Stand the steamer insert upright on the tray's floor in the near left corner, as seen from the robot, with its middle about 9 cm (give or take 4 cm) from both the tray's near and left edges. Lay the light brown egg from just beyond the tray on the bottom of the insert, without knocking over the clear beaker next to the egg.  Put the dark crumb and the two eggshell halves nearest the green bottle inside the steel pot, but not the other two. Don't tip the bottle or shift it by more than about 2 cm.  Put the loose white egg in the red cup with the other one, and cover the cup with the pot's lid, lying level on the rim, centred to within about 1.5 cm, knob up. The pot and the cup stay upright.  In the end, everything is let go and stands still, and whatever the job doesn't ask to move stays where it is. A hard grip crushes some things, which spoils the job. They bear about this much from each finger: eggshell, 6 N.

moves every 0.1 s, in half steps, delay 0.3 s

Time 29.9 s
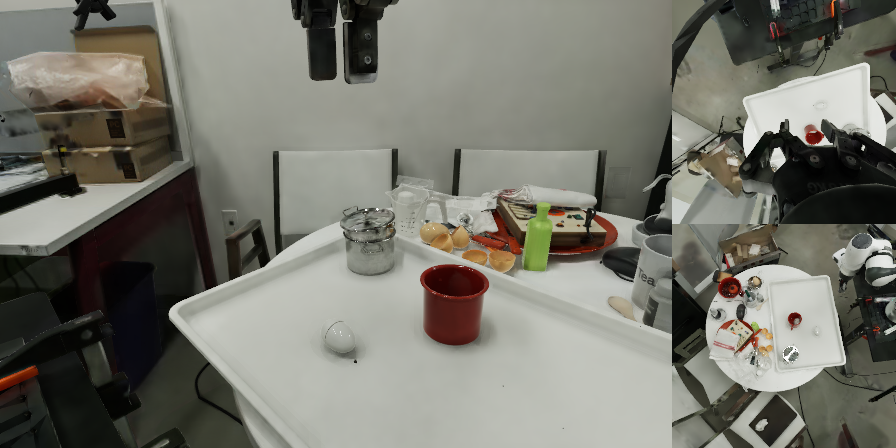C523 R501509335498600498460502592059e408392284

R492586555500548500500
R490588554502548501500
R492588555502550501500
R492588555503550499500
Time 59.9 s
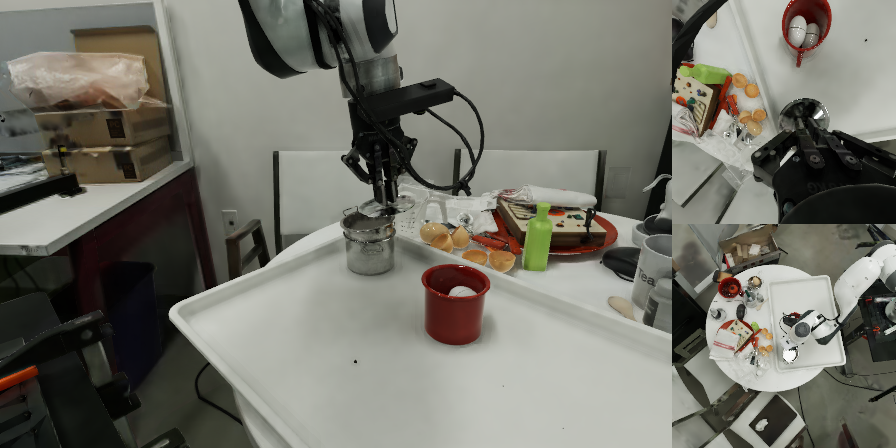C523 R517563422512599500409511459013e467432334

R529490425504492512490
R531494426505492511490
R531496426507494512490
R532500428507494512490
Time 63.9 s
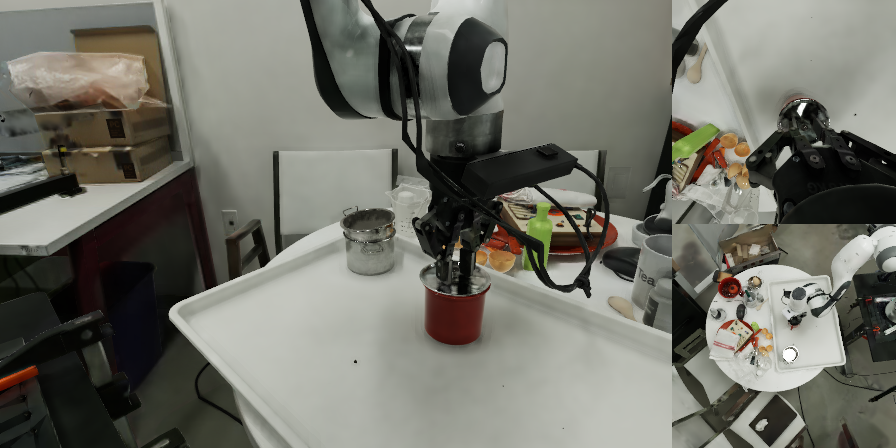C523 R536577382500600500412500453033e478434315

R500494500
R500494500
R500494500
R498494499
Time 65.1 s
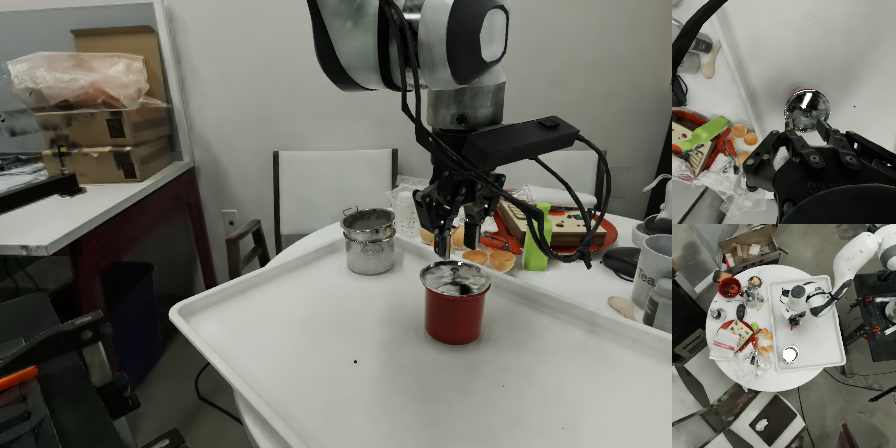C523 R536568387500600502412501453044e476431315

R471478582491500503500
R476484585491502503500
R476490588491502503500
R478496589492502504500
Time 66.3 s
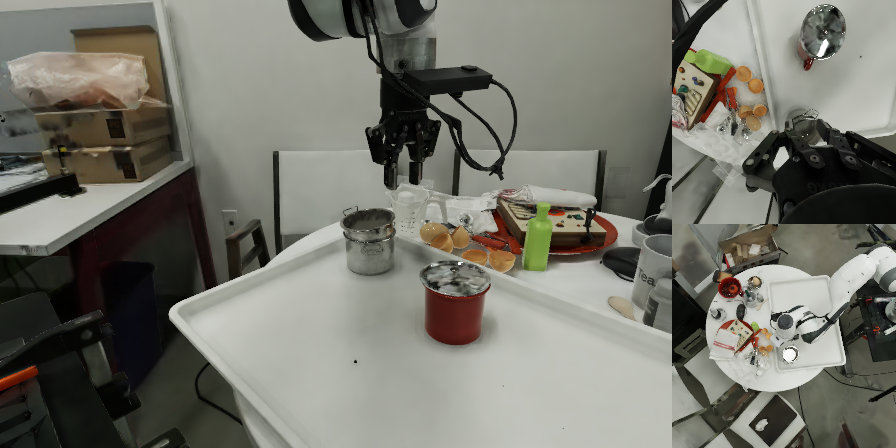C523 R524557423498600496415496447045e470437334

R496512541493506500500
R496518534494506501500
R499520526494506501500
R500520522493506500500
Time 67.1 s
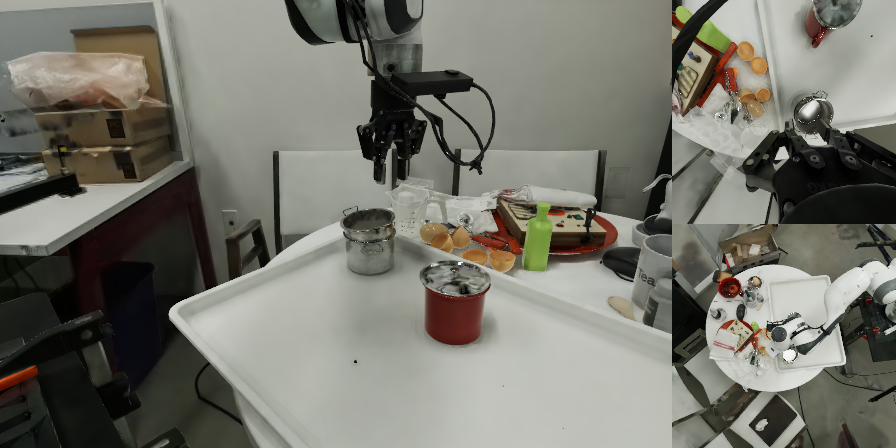C523 R520560437496600495416494446045e468448343

R500516510492506497500
R502512504492506497500
R504510501492506497500
R504508498492506497500
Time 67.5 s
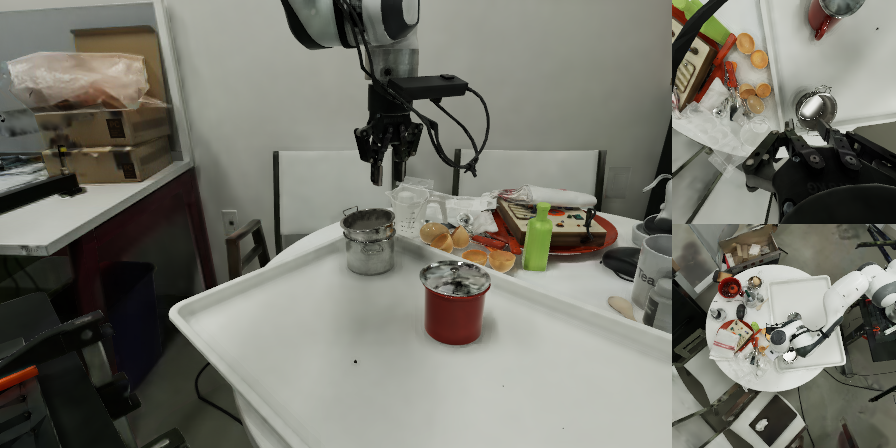C523 R519561440496600495416494446045e468451345

R505506496494506498500
R503506495494504498500
R502506497494504498500
R501504498
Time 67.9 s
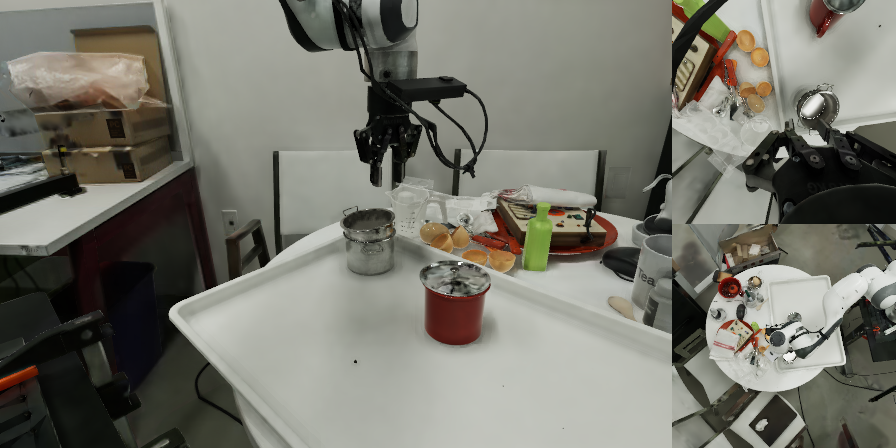C523 R519562441496600495416494446045e467453346

hold
hold
hold
R502500497
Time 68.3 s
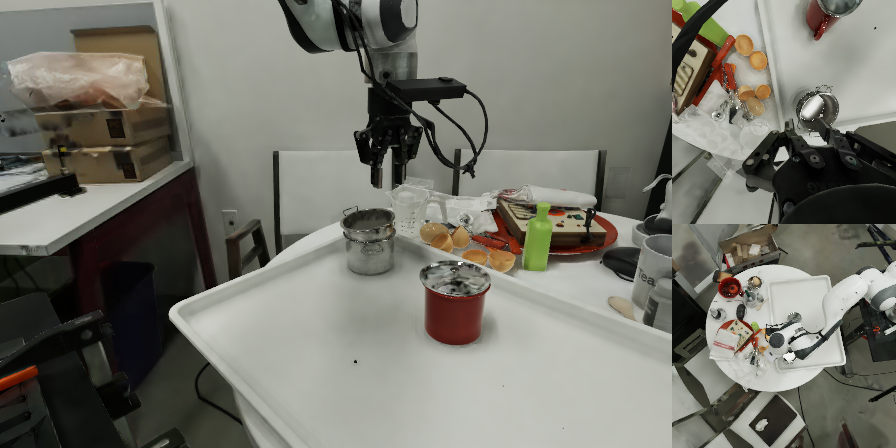C523 R519563441496600492415493448045e467454347

hold
hold
hold
hold
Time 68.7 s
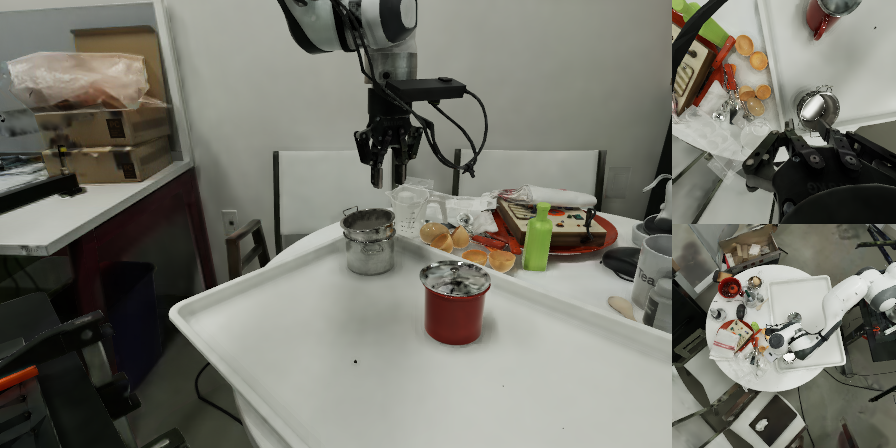C523 R519563441496600492415493449045e467455348

R496520495
R494540491
R492556490
R494562491
R497550498
R500542500
R502532504
R504526505
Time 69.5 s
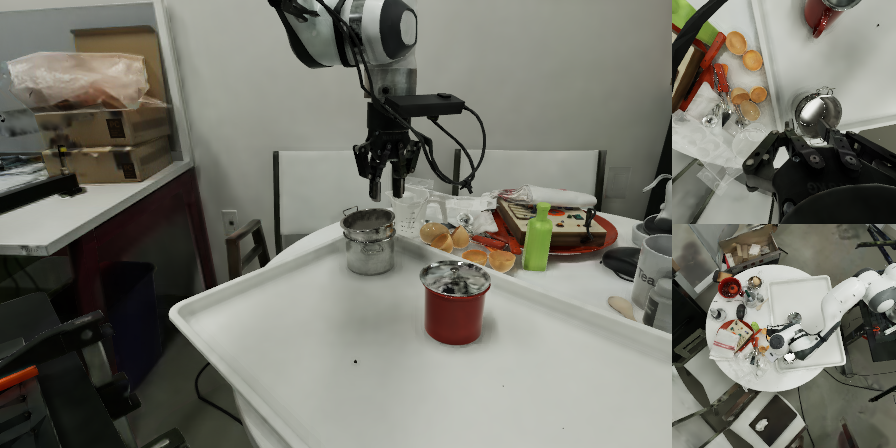C523 R518570439495599490414491449045e467458348

R504524505
R505518506503498495500
R505518506503498495500
R505520506503498495500
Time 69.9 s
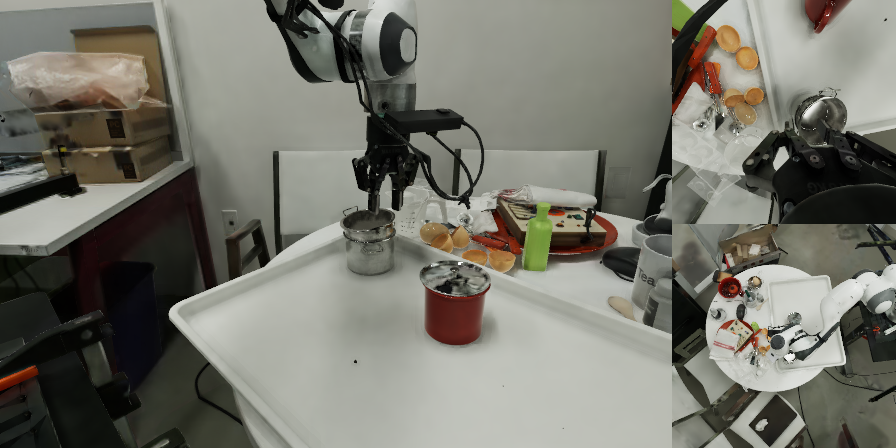C523 R518574438494599491414490449045e468460348

R505522506503498495500
R507520507503498495500
R507514507503498495500
R508508510503498495500
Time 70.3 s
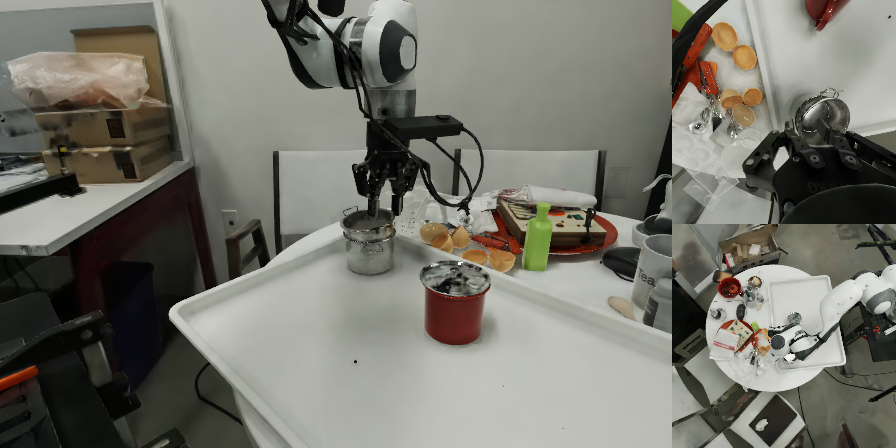C523 R517577438494599491414490449045e468461349

R508504510502498494500
R508502510502498494500
R508504510502498494500
R506504509
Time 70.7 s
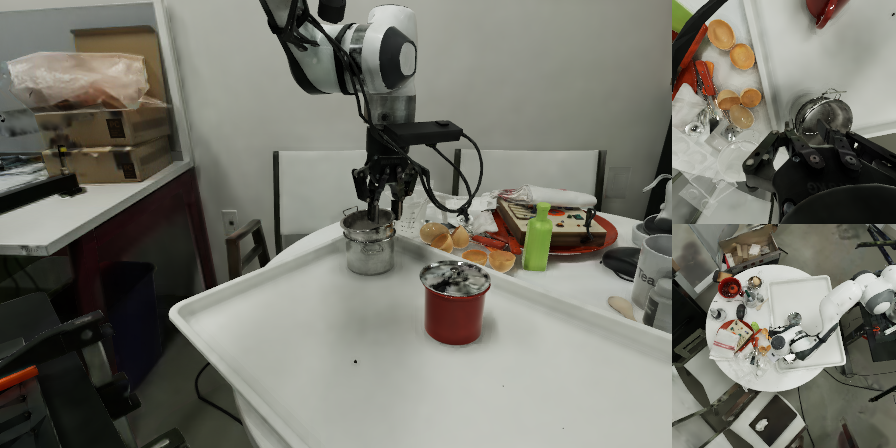C523 R517579438494599491414490449045e468462349

R505504506
R503504502
hold
hold
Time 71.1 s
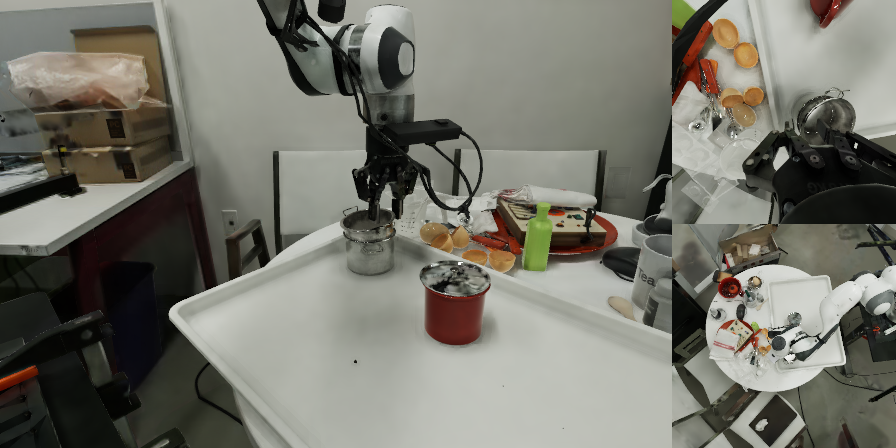C523 R518579439496600491415492448045e467462349

hold
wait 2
R498498499502500501460
R498498499502500501460
R498498499500500500460
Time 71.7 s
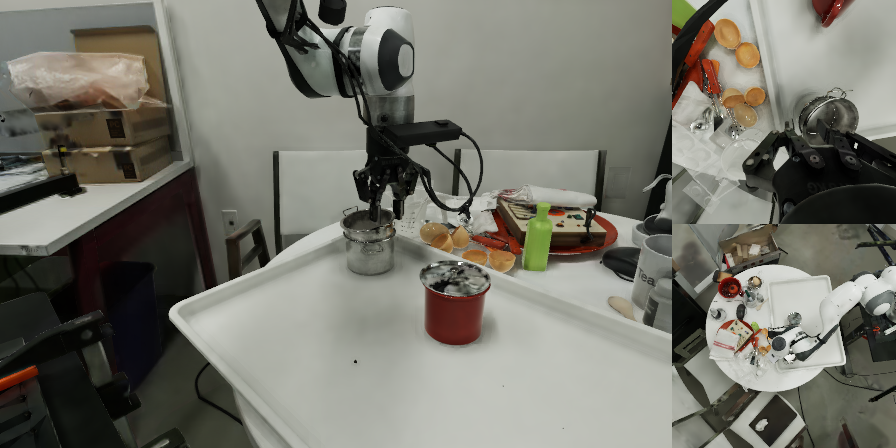C523 R518579439497600492415493449045e467463349

R497498498500500500469
R498498496499500502478
R498498496499500502487
R498500496499500502490
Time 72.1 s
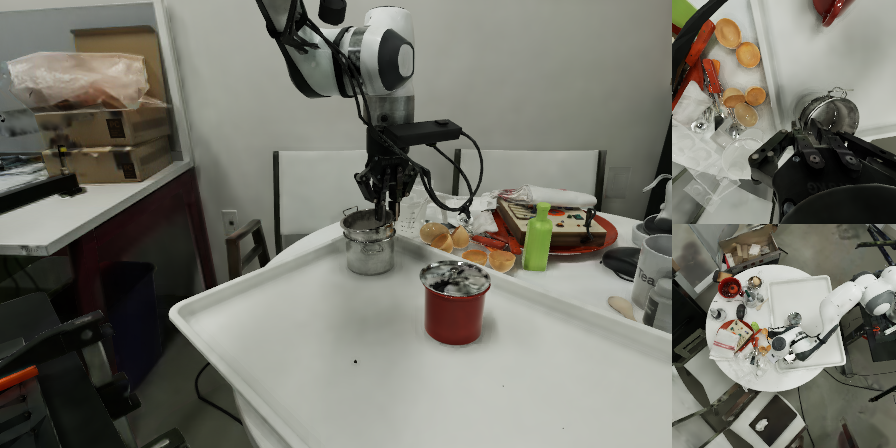C523 R518579439497600492415493449018e467463349

R498500496499500502491
R498500496499500502491
R498500496
R498500496
R498500496
R498500496
R495472497
R491444496
R481422492
R470406484
R448424467
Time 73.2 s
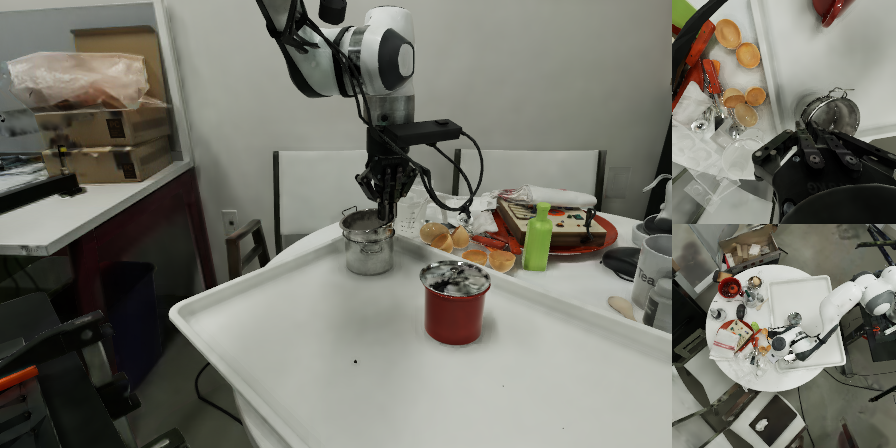C523 R519579439497600492415493449010e467462349

R429446447499500504491
R417472434500500507491
R412490430503500507491
R411500428503502507491
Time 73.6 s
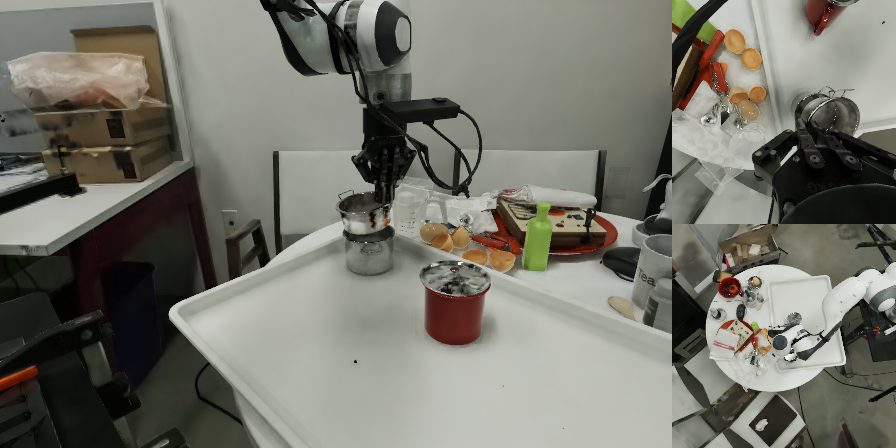C523 R516570438497600491415493448010e467454347

R413502429503502507491
R413500432503502507491
R416500435504502505491
R418500439504502505491
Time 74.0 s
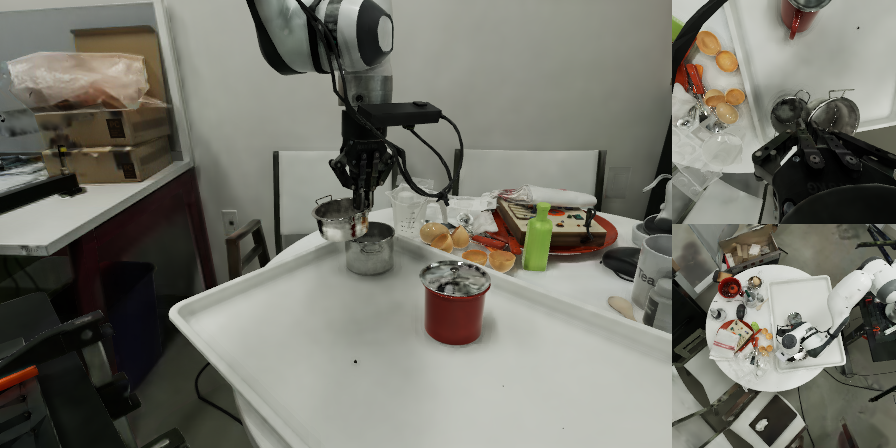C523 R507570430494599490415490448010e467444343

R420500441505502503491
R421502442505502503491
R424504441505502503491
R426506442505502503491
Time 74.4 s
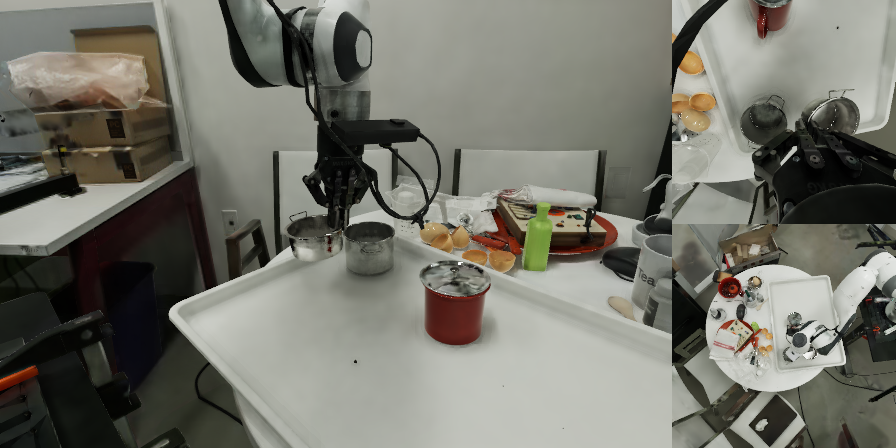C523 R495574420491599489416486448010e466437339

R429508444505502503491
R433512445505502503491
R435514446
R443518452504502501491
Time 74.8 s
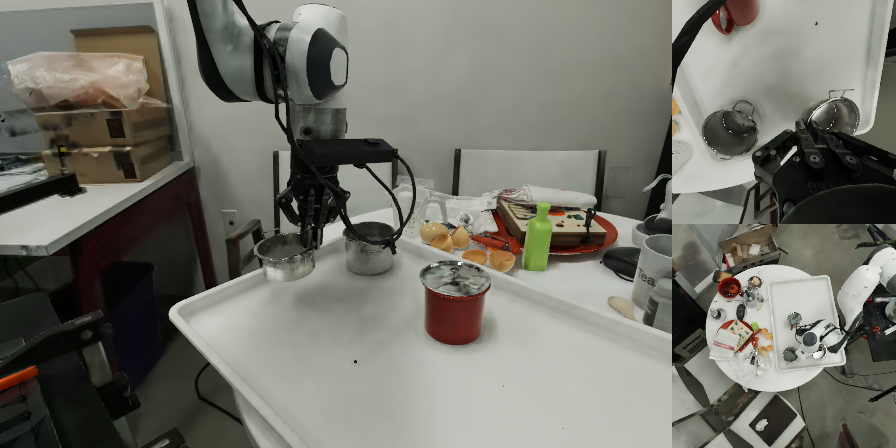C523 R483578411488599489416484448010e465433336

R453516459
R465514466
R479512478505500496491
R489512488505500496491
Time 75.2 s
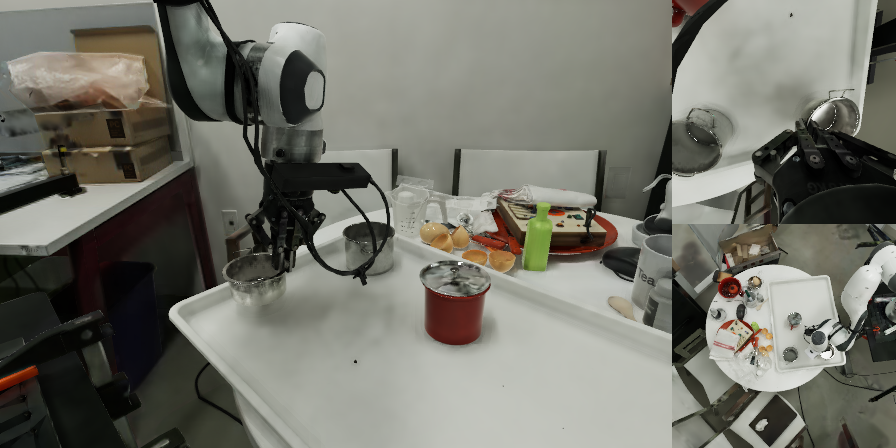C523 R472584403484598489417480448010e465431335

R497510498503500495491
R501512503504500493491
R500512507504500493491
R500514510506500495491
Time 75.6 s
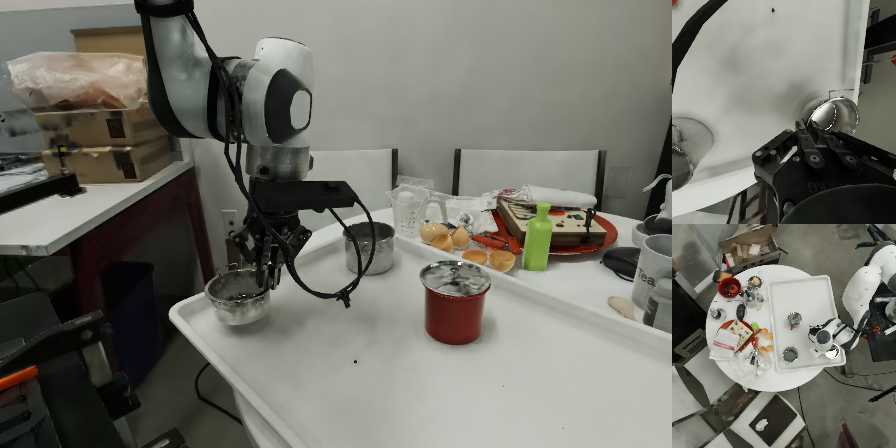C523 R468587397482598489417479449010e465431335

R502514511505500496491
R505516513505500496491
R507516514505500496491
R508512517505500496491
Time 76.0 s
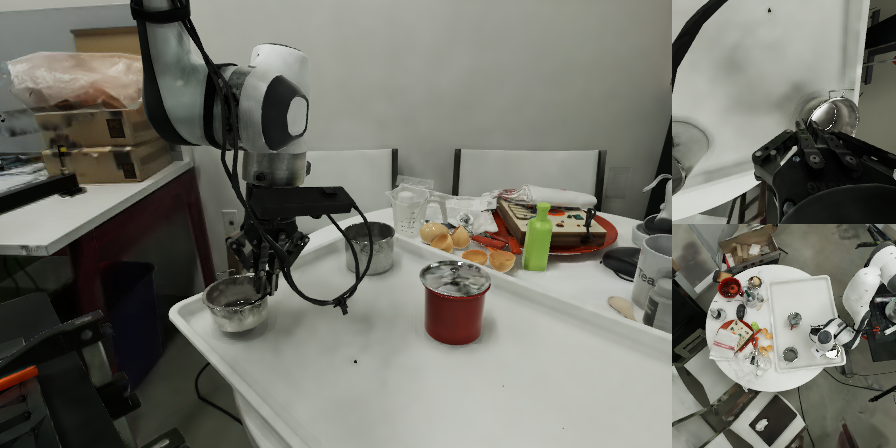C523 R467589396483598489416480449010e465432336

R508508520506500495491
R510504521506500495491
R510502521504500493491
R511502520503500495491
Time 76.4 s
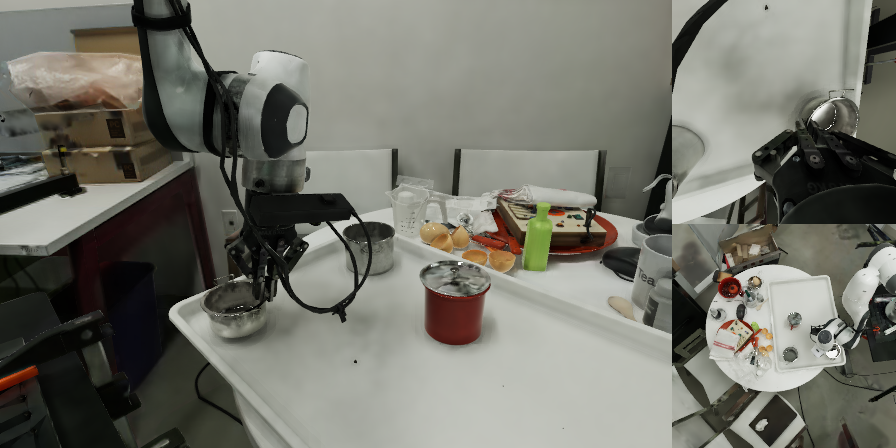C523 R466591395482598489416479449010e466433336

R511502520503498495491
R509502518
R507502512
R503502507
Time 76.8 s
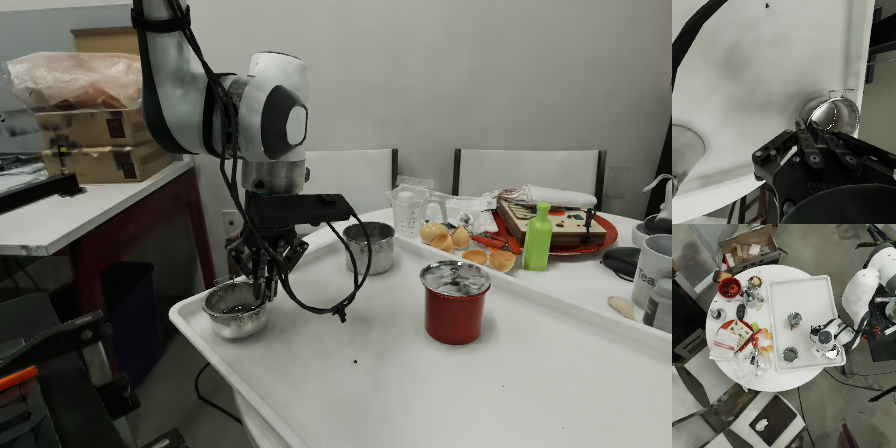C523 R467591396483598489416480449010e465433337

hold
hold
hold
hold
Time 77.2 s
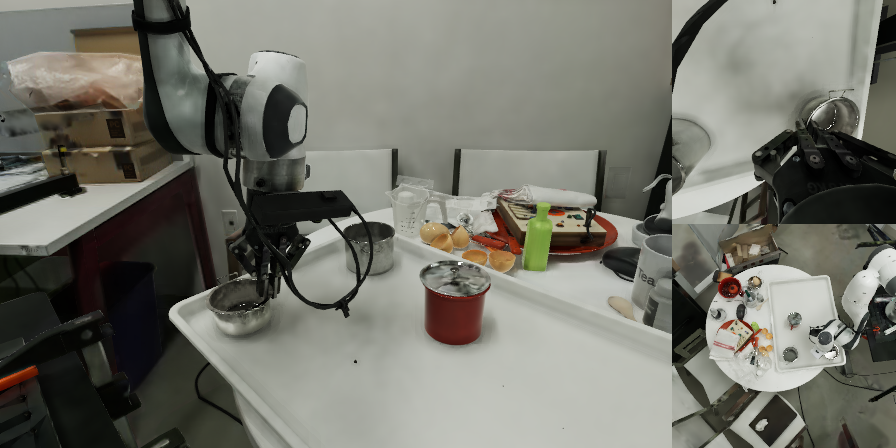C523 R467591398485598490416482448010e465433338

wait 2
R500500500500500500523
R500500500500500500523
R500500500500500500522
R500500500500500500514
R498500499500500500505
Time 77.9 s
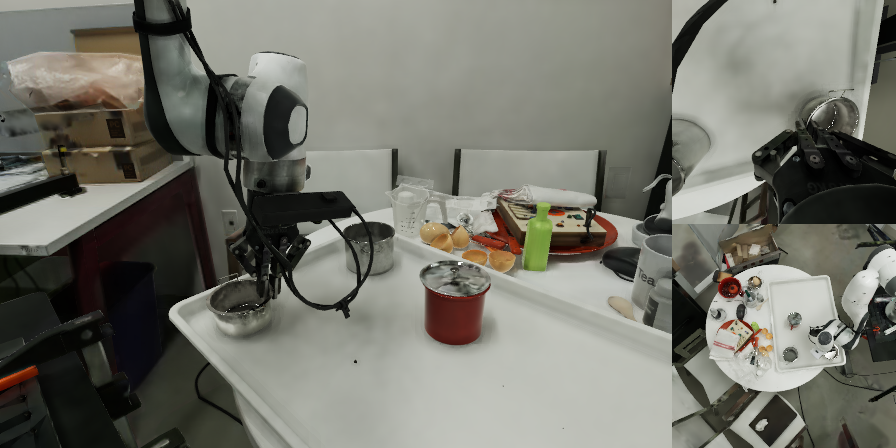C523 R468591398485598490416482448015e465433338

R498500499
R498500499
R498500499
R498500499
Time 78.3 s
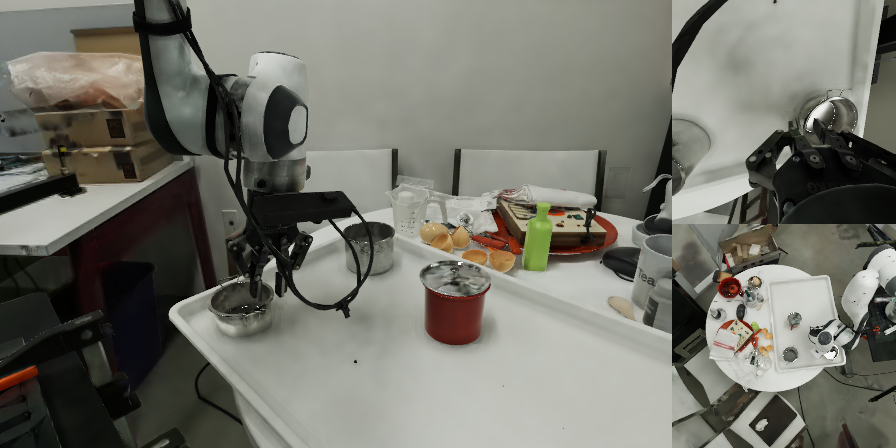C523 R468591398485598490416482448033e465433337

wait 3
R499472497
R501446498
R508422491501510498500
R515404478501518496500
R526404455499526494500
R533412438498532496500
R539428428498536496488
R544444424501538496488
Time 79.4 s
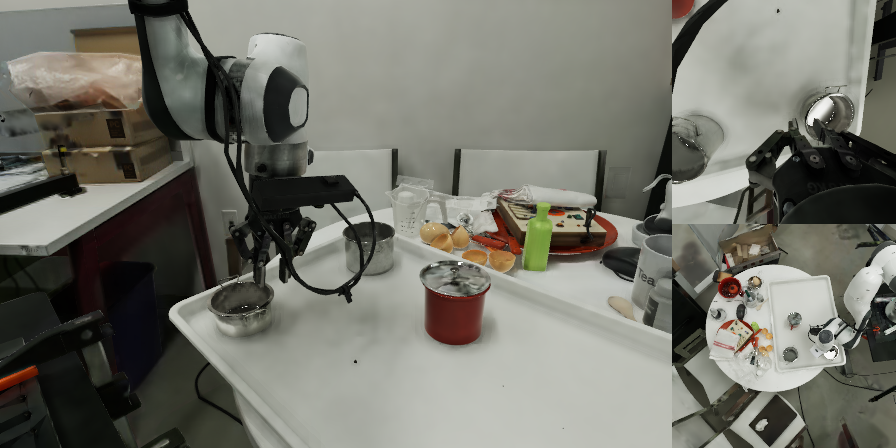C523 R470585399487599493414485452033e464429335

R549460424502540494490
R552470424502540494500
R552480424502540494500
R552484427502540494500
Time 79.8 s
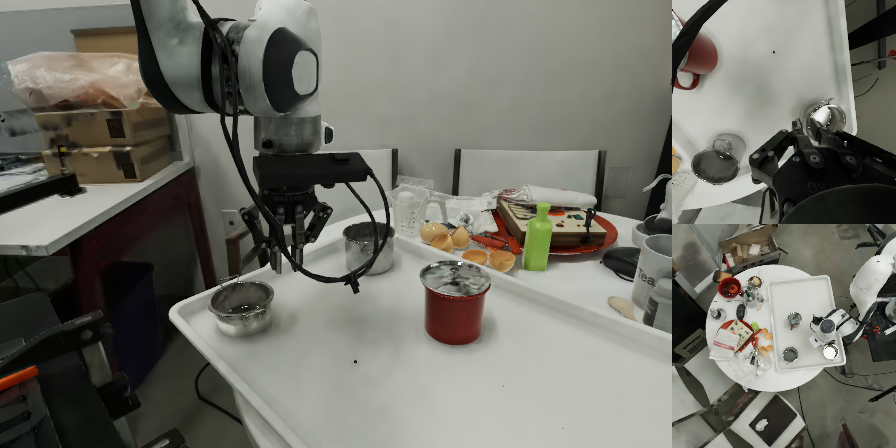C523 R478576391490599495406489467021e461421328

R553490429503540492500
R552494431503540492500
R534494450502528497500
R530498455502526497500
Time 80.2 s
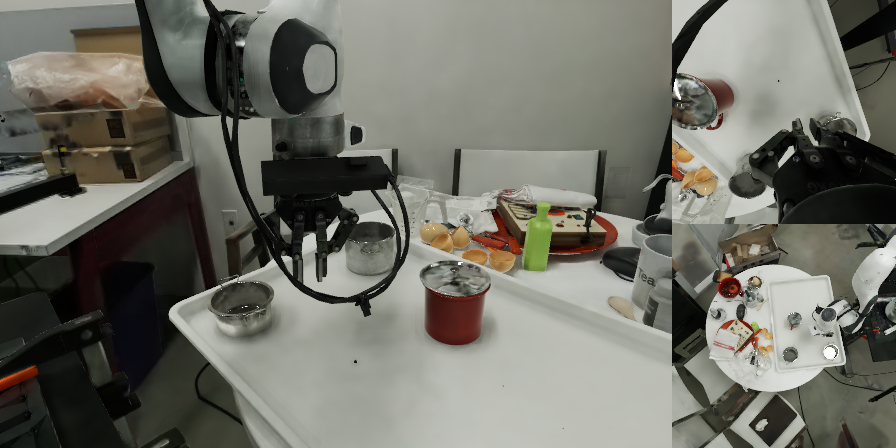C523 R488575381494600497401493485021e461418324

R526500462502524497500
R527502463501526496500
R519502469501520498500
R513506477501514498500
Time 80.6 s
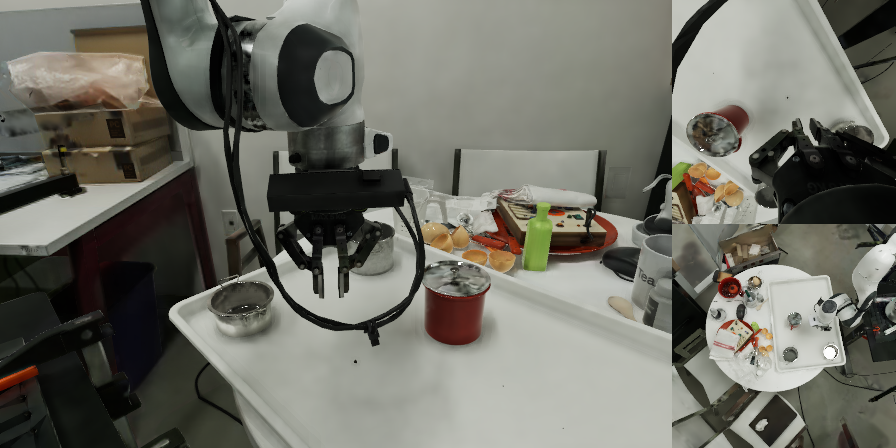C523 R494577374497600499400496498021e462417322

R508510484500512500500
R507514486500510500500
R506516487500510500500
R508518488500508500500
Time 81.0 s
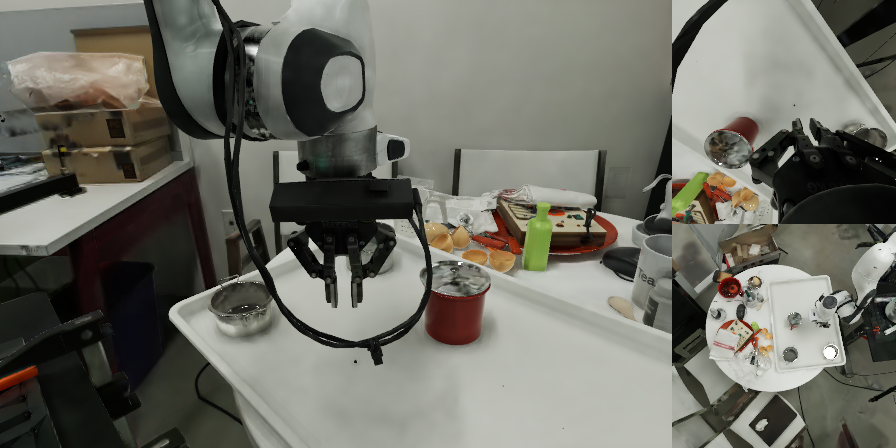C523 R498577370499600500400499507021e462417322

R508518488500508500500
R510518490500508500500
R510514492500506500500
R508510496
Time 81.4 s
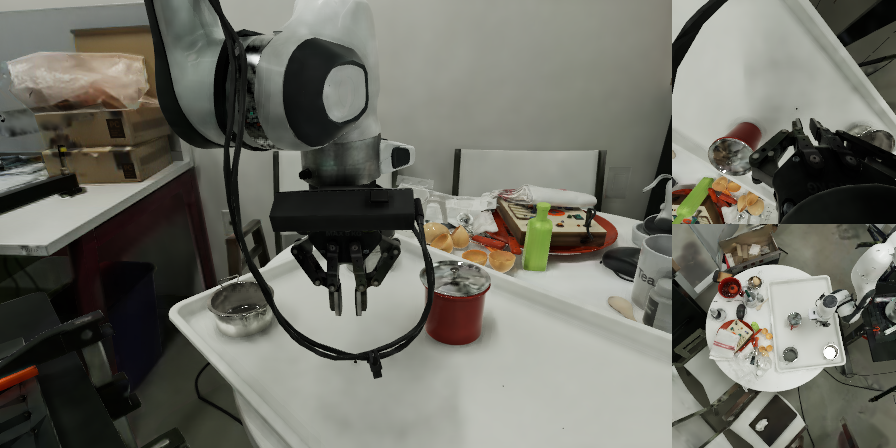C523 R500579368500600500401500511021e463418322

R506506499
R506504502
R505504503
R503504502
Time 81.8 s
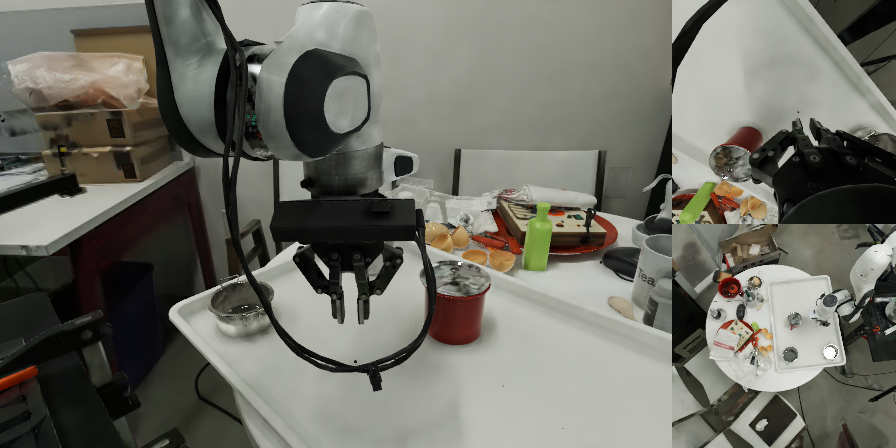C523 R500581366500600500401500513021e464420323

R502504501
hold
hold
hold
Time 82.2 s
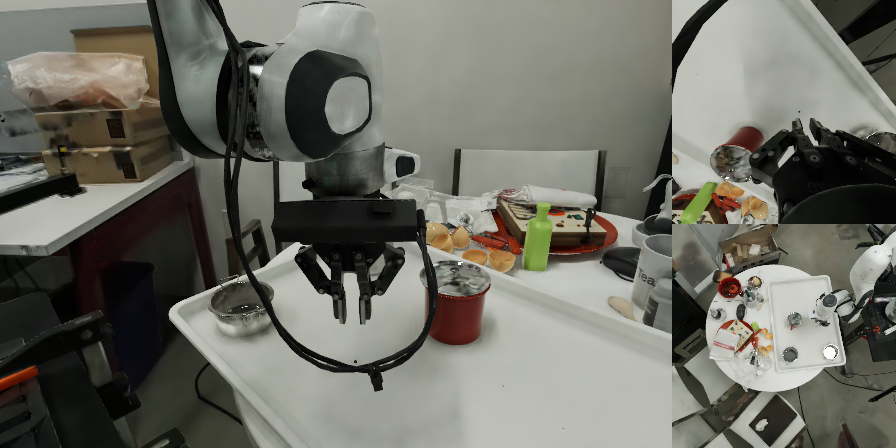C523 R501581366500600500401500514021e464420323

hold
hold
R501514498500512500500
R501528498500526500500
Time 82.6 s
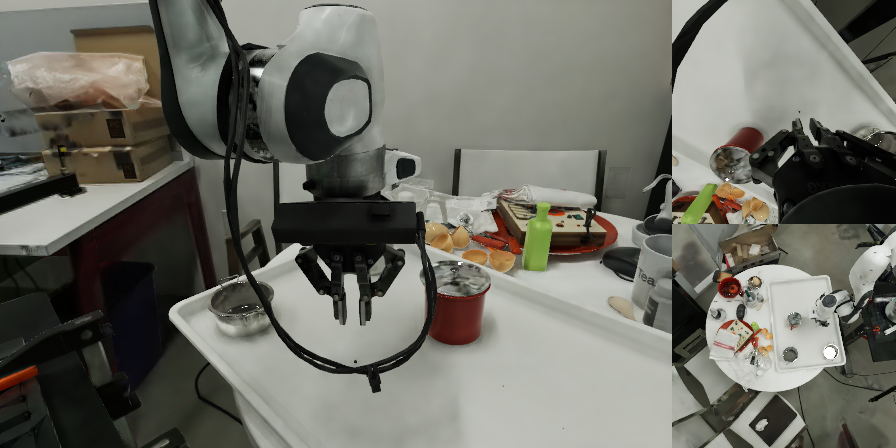C523 R501582367500600500401500515021e464420324

R500542500500540500500
R498550503500546500500
R498554506500546500500
R499552504501540498500
R501542506501532498500
